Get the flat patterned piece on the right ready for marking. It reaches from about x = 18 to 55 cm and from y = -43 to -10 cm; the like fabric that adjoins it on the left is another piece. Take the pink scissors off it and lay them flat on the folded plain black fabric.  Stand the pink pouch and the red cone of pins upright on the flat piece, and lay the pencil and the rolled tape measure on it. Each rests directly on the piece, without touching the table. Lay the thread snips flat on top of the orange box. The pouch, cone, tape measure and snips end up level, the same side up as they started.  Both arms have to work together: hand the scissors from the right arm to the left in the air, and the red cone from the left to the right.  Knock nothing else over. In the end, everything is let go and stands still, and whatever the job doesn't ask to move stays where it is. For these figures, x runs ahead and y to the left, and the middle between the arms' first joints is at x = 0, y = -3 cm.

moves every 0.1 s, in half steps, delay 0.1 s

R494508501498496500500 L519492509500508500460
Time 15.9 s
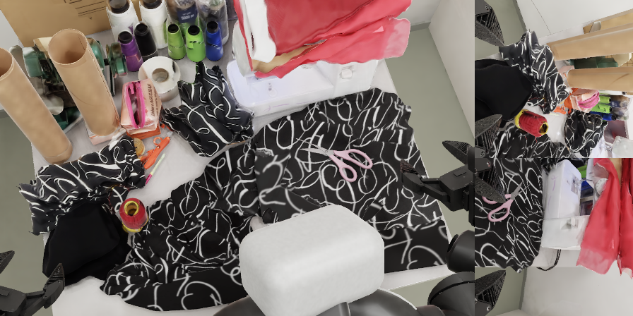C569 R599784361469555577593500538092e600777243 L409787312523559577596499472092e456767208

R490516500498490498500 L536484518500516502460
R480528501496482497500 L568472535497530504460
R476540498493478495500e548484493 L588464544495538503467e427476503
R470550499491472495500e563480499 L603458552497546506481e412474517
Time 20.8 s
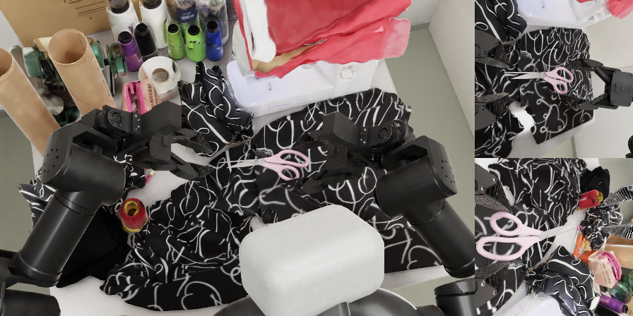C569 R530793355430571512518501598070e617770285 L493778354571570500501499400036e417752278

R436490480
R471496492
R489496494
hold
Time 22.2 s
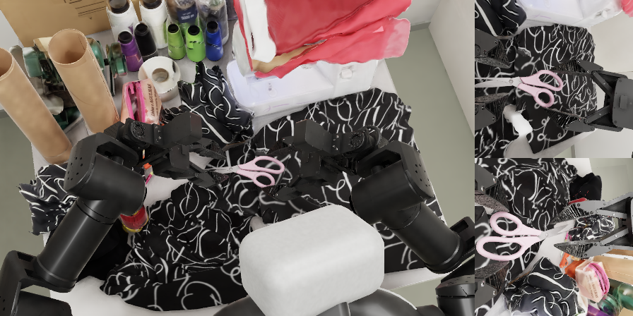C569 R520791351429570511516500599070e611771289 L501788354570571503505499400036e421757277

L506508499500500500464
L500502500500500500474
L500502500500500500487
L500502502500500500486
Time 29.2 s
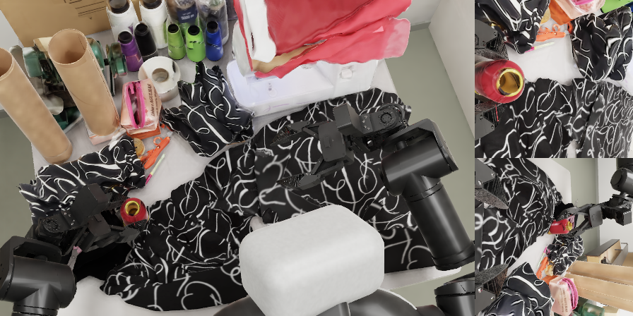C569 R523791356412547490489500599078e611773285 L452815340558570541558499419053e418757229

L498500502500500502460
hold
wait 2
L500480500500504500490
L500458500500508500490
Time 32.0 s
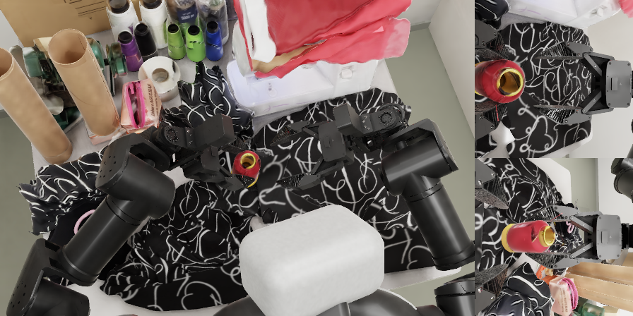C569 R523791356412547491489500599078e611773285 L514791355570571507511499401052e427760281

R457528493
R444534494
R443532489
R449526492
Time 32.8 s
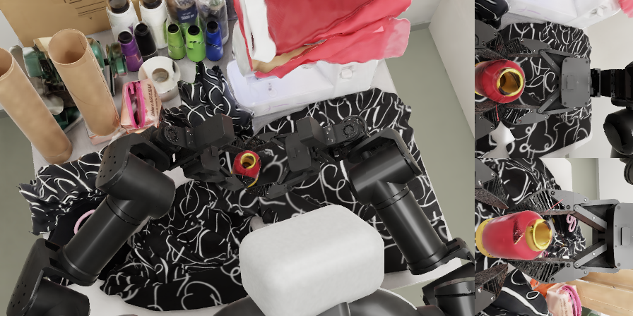C569 R507800354412546490489500599075e603775285 L514791355570571507510499401052e427760282

R504502501500500500460
R502502498500500500460
R502502498500500498460
R502504498500500498460
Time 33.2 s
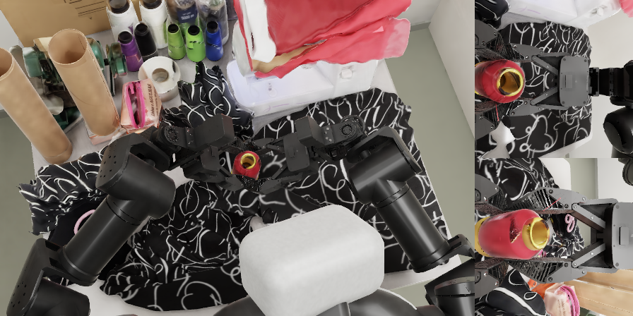C569 R506800354412546490489500599054e604775286 L514791355570571507510499401052e427760282

hold
hold
hold
L500500500500500500540
L500500500500500500540
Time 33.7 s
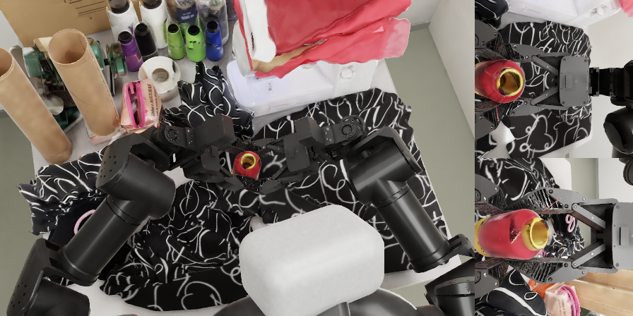C569 R506800354412546490489499599054e604775286 L514791355570571507510499401054e427760281

L482490499500500500536
L464480497500500500519
R518498503500504502490 L438476497498494500506
R538500504500510502490 L422474496498490498500
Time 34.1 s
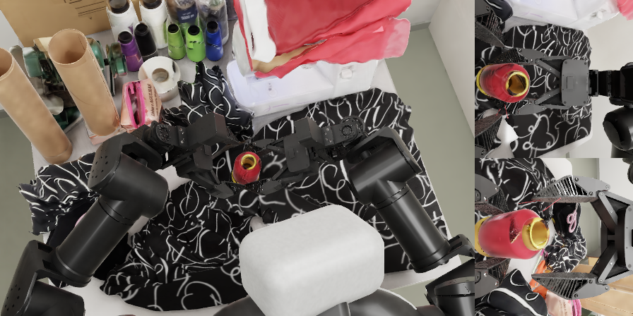C569 R507801354412546490489500599054e606775284 L508788355570571507511499401092e424759278

R573502511500518500490e547496459 L421486502497472495500
R597504513500524500490e557494444 L430498506493456493500
R617506516500528500490 L439508501491452491500
R620508512500528500490 L441508503494452489500
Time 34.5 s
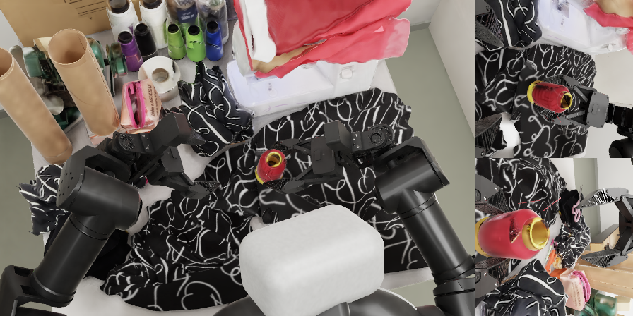C569 R522801356411546502502500600054e613774277 L494786356570569521533495406092e421760270

R623508515500528500490 L442508507494452489500
R621506514500528500490 L444508510491452491500
R623506515500530500490 L447506516491452491500
R623506513500530500490 L450504523494452489500
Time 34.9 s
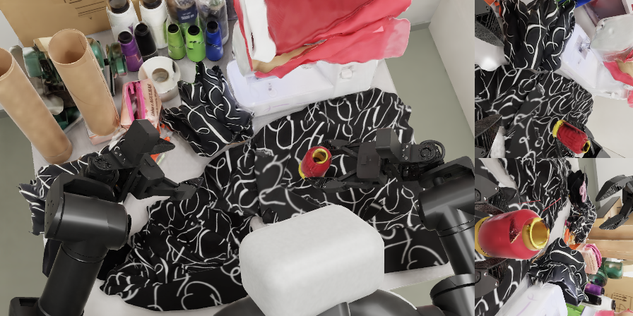C569 R546803359413546519522500598054e621772264 L482788359563566541563488423092e427767261

R623510513500530498490 L457504528496454499500
R623510515500530498490 L461506530503458507500
R575506510500520500490e494500471 L487498518505480505500
R528504504500508500490e490504488 L504500501496494501500
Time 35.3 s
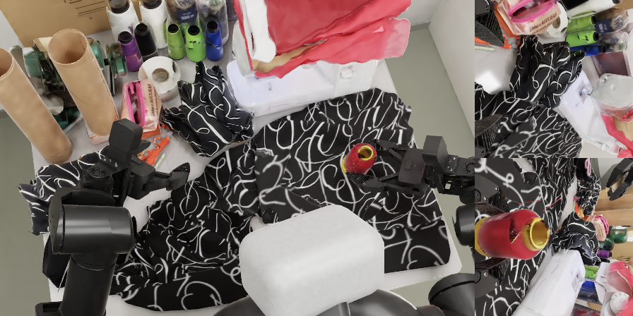C569 R569804362419547536540499592054e624769253 L473789364547566558583489446092e435773261

R544516505500508502490 L489500517494480511500e420444532
R589534512500516500490 L476502535493462521500e422440557
R594562510498514500490 L454494552493444531500e447448583
R570572507 L446482561494434538500e479458600
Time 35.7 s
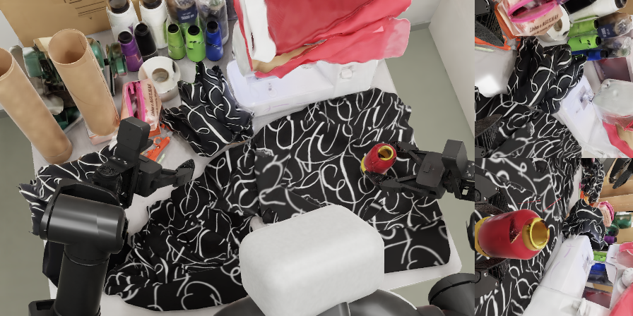C569 R581810363422546542547499588054e623770251 L473792368541568560587491451092e434771263

R544560505 L439476568495424544500e503464612
R527542506 L438470575495418548500e518464622
R509526505 L435468581494412552500e529462630
R503522505 L433468583492408555500e527452638
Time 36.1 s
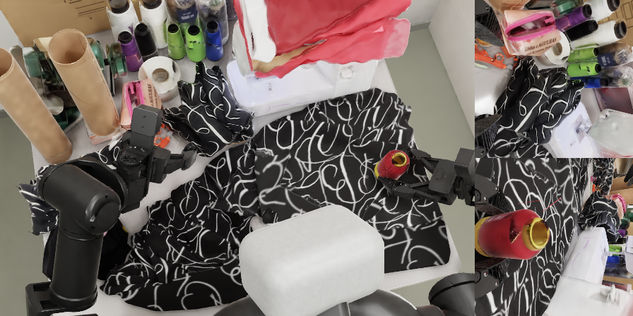C569 R590821364422547543548500588054e623770254 L469792378516571569597504474092e433767274

R499510504 L431476579488406555500e453378651
L433486569486408554500e411294673
R498498502500500502525 L417510538480420552500e414278653
R498498502500500502525 L386530515478426549500e438286628
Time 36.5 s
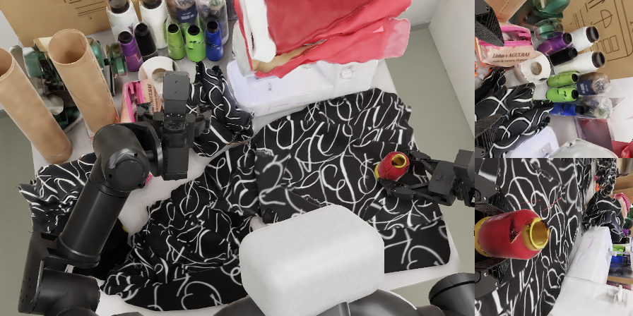C569 R590823364422547542548500588055e623770255 L474785391492569572599513498092e430756289

R511490494500500500522 L370534500481438544500e454330588
R524484488500500500509 L371528494487450534500e468374554
R546472477 L404516493492470523500e480422525
R559464469 L460506498498492512500
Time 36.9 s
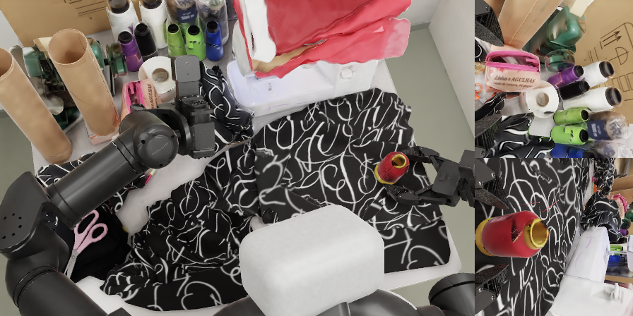C569 R593820361422546542548500588078e625769253 L459788393459570558591533525092e424734303

R564448467 L498506498
R557438468 L500504498
R548428475 L500504498e497480506
R542426478 Le497476508
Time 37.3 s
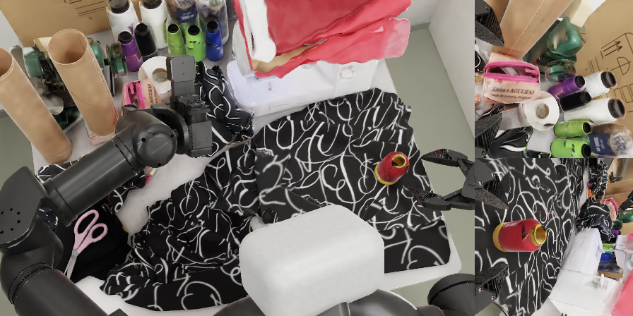C569 R603809356422546542548501588078e629765248 L459789392458570558591533525092e423731303

R531442484
R522460489e505494491
R509482493e498500498
R504492499 Le497484504
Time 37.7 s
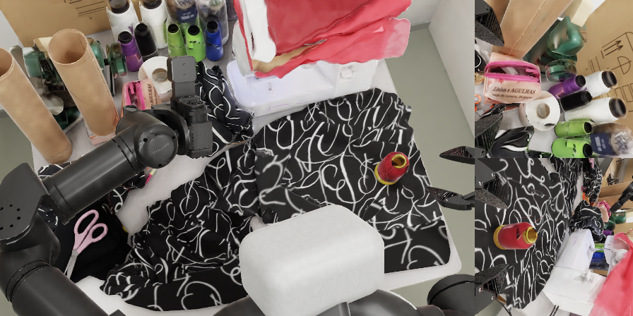C569 R609799353422546542548500588078e632762245 L459789392458570558591534525092e423729304

Le497486504
hold
hold
hold
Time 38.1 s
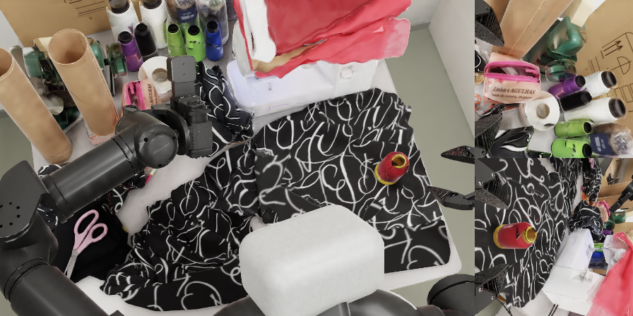C569 R609799353422546542548500588078e632762245 L459789392458570558591534525092e422728304

L492514513
L484528526
L470544538
L467556545
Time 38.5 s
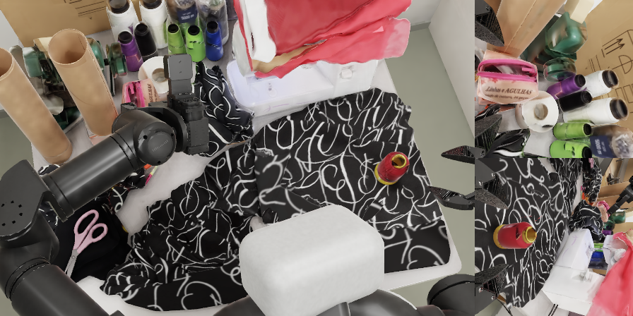C569 R609798353422546542548500588078e632762245 L457792396459570558591533525092e423728305

L468550538
L476538527
L481530521
L481530517
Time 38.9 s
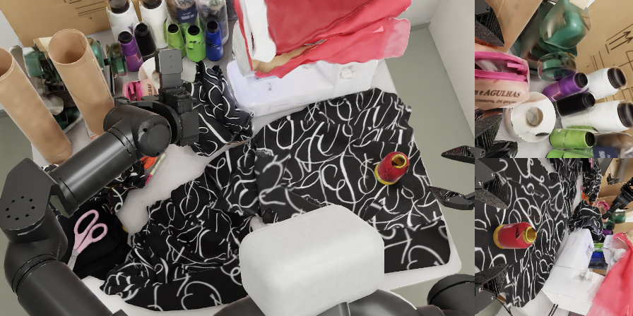C569 R609798353422546542548500588078e632762245 L451800404459570558591533525092e426730307

L491520507498498502460
L501510496496500501460
L505506493498502500460
L503504496498500500460
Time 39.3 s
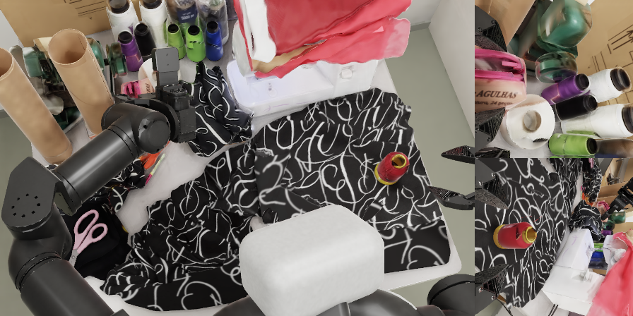C569 R609798353422546542548500588078e632762245 L450803405458570558591534526073e427730307

L500504498498500500460
L502504498500500500460
L502504498
L501504496
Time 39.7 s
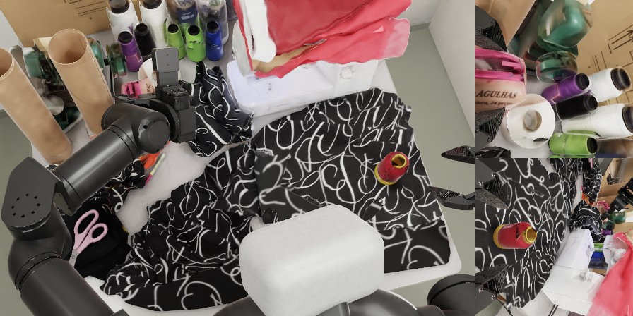C569 R609798353422546542548500588078e632762245 L450803405458570558591534526074e427730307

L501504496
L500504498
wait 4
L503482496
L503460494
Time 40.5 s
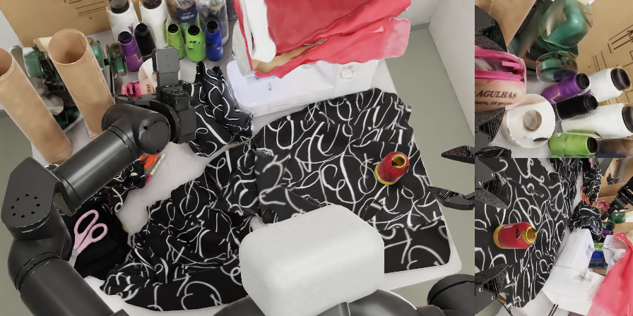C569 R609798353422546542548500588078e632762245 L450803404458570557591534525074e426729307

L508440485500504500490
L511422479504506499490
L523440443504518499490
L532462412504528499490
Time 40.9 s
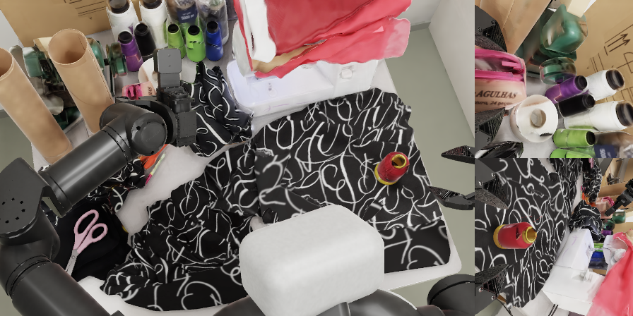C569 R609798353422546542548500588078e632762245 L453793397462571559592534519074e420726302

L535478390502532500490
L536482386502534500490
L553484393504536501490
L568486399504538499490e466504444
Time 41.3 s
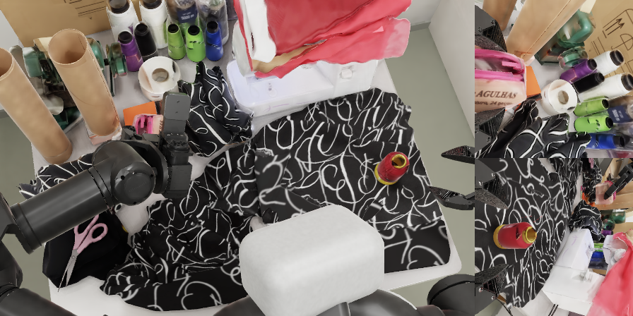C569 R609798353422546542548500588078e632762245 L461791374477571567594534496074e410725291

L595492423502540498490e491516478
L609492448502538498490
L625490475504536499490
L629494489502536498490
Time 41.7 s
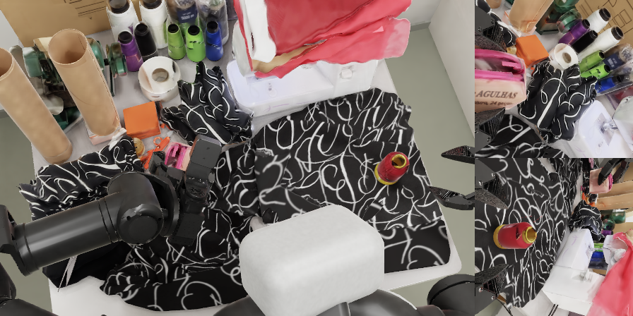C569 R609798353422546542548500588078e632762245 L483792360496571570590533471074e410728290

L632498496502536498490
L627496501504534499490e561532554
L628498507504534499490e569534553
L631498518504534499490
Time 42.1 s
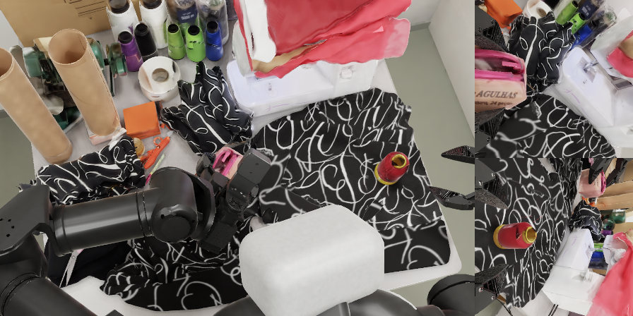C569 R609798353422546542548500588078e632762245 L509795358515572568579533448073e422733301

L629496532504534499490
L625498539504534499490
L620500551504532499490e580506547
L619502557504532499490e583504541
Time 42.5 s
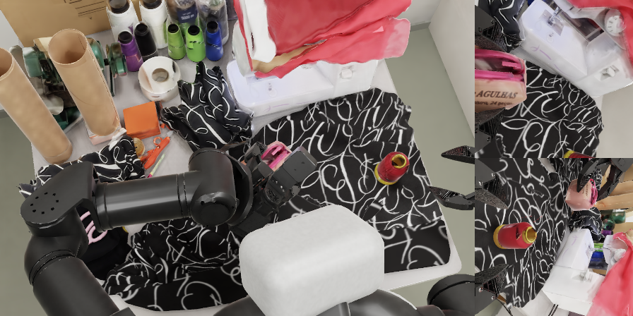C569 R609798353422546542548500588078e632762245 L531797363530572563565533432073e435735310

L616502562502530498490
L613502566504532499490
L589524556504524499490
L564550544504516501490e558518507
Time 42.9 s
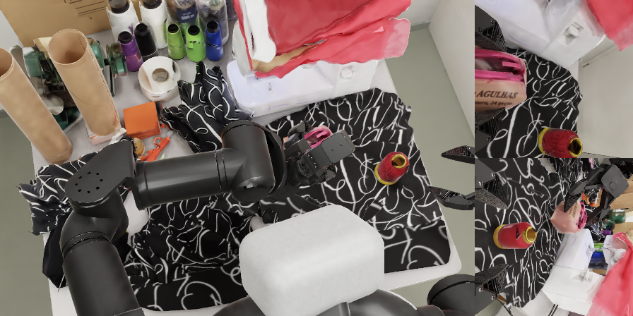C569 R609798353422546542548500588078e632762245 L555801373545571554548532418073e450735317

L531554523502508500490e535530495
L513544508
L501526508
L501518508
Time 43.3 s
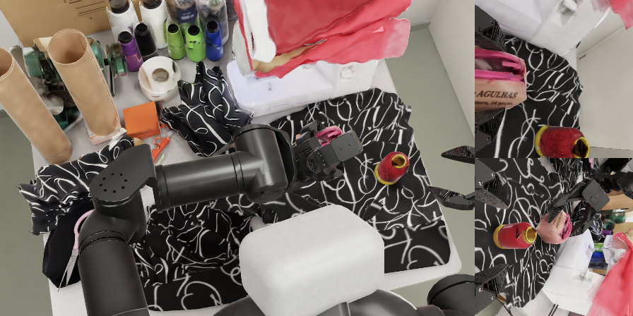C569 R609798353422546542548500588078e632762245 L560813376548571552543532416073e457739317

L503502509
L503494509
L503492507502500500519
L503492507502500500519
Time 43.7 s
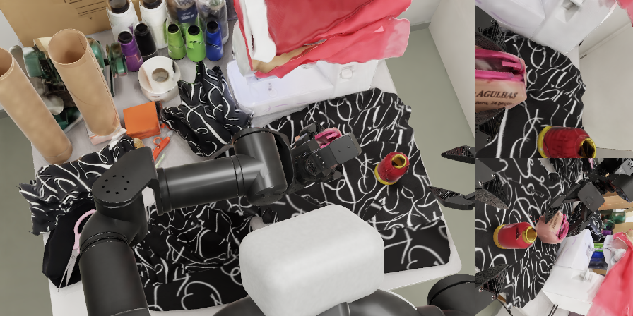C569 R609798353422546542548500588078e632762245 L561814376548571552543533416074e457740317

L501490506502500500517
L501490508502500498508
L501490506
L501494506
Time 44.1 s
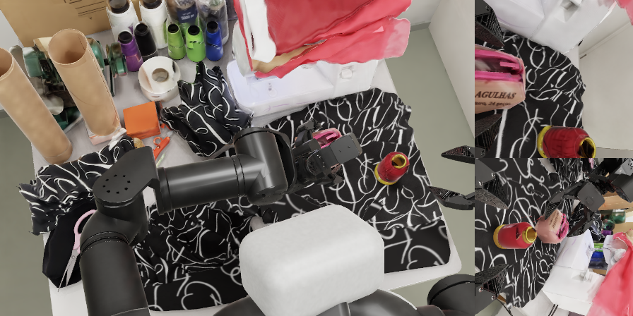C569 R609798353422546542548500588078e632762245 L561814376548571552543533416092e457740317

L501494504
hold
hold
hold
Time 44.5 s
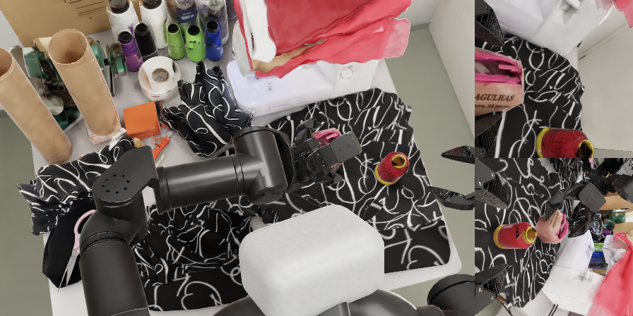C569 R609798353422546542548500588078e632762245 L561813377548570552543533416092e456739317

hold
L493482493
L486464484
L471436475500496500460
L460418468500492500460
L452422472497476493460
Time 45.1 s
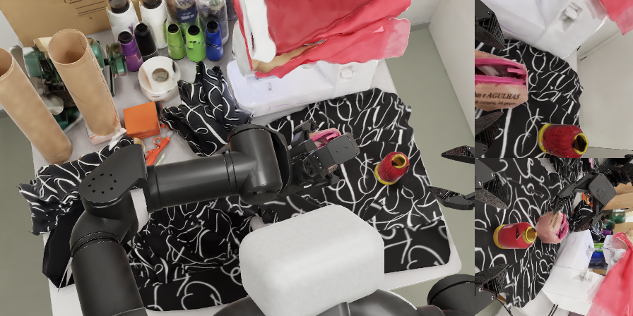C569 R609798353422546542548500588078e632762245 L556804372546571553545533417077e453738316

L445436475493458491478e476546470
L439452473491452491492e487562464
L444452471490452488500
L433456476490450488500
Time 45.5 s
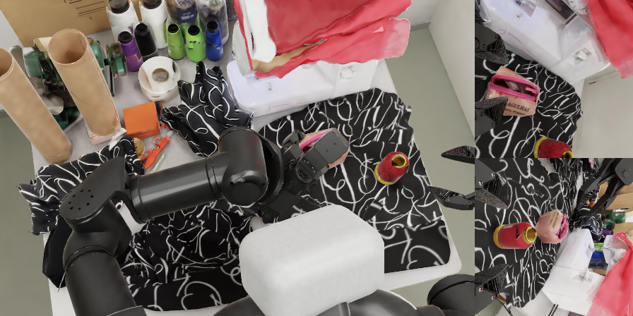C569 R609798353422546542548500588078e632762245 L544792367533571562568527432047e448744312

L430462479492450489500
L428472483491452491500
L427476485494452489500
L425482490496452487500e426374535
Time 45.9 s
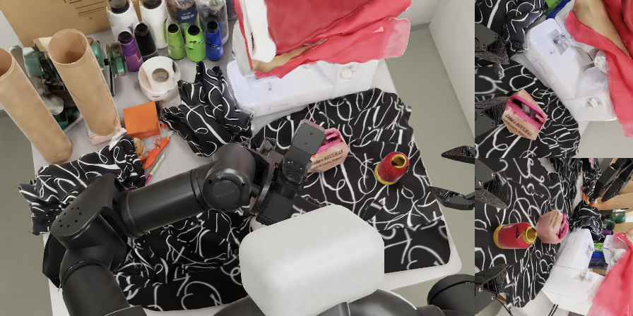C569 R609798353422546542548500588078e632762245 L530784363515574566590517460047e443746308

L412488495501452494500e435342541
L405496498501450494500
L405500498501452494500
L407506500499452494500e494390515
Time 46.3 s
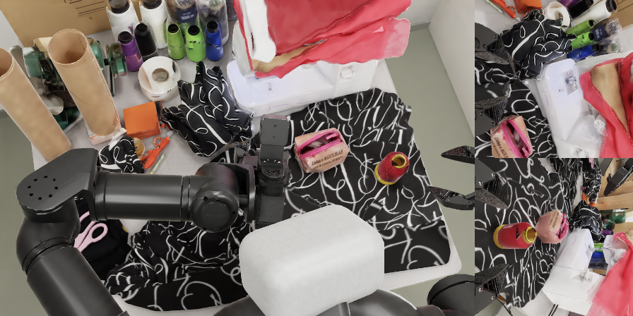C569 R609798353422546542548500588078e632762245 L515780363498573568600507495047e433722313

L407506502499452494500e504402513
L410508504501452494500
L414514505501452492500
L418522506499452492500
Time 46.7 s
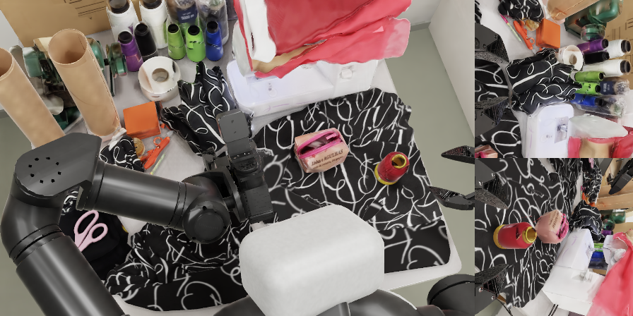C569 R609798353422546542548500588078e632762245 L495782364478574563594498535047e433706316

L422526508499452492500
L425532513503450492500
L429538515507450495500
L433546516509452495500
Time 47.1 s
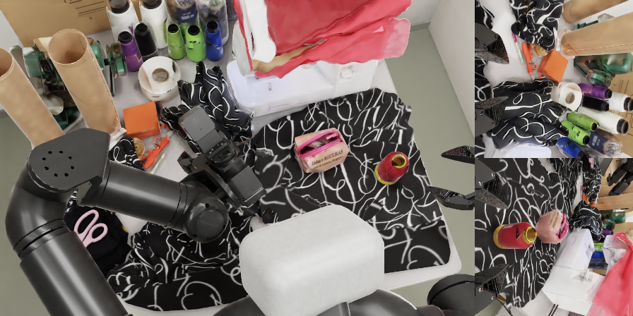C569 R609798353422546542548500588078e632762245 L482786366464575555578491562047e436704317

L437554517509452495500
L439562517509450497500e544542517
L444564520509450495500e546550515
L448564524509452495500
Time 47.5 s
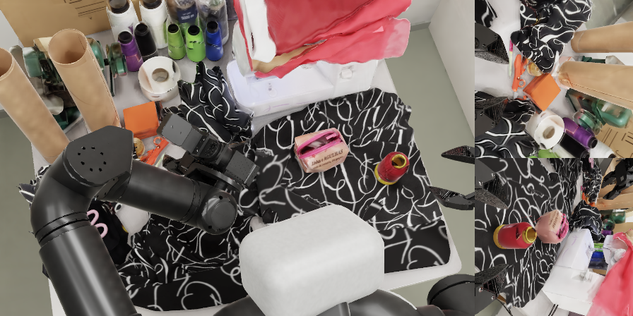C569 R609798353422546542548500588078e632762245 L469798371448573544547482586047e444712320

L446564524509450495500
L450562521509452493500
L455560519509454493500
L466546513507464495500e531542499
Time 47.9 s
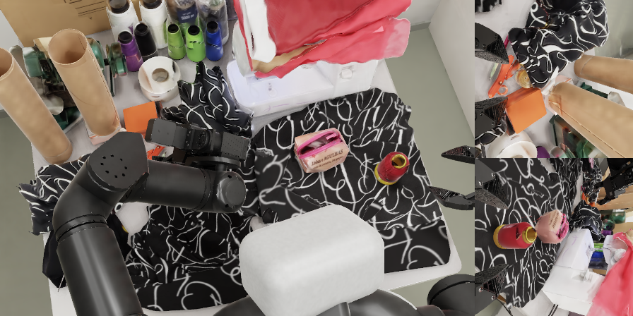C569 R609798353422546542548500588078e632762245 L459809375439573531519475595047e449723321

L476532509505474497500e528524500
L493512507502488498500
L496506501
L500502498
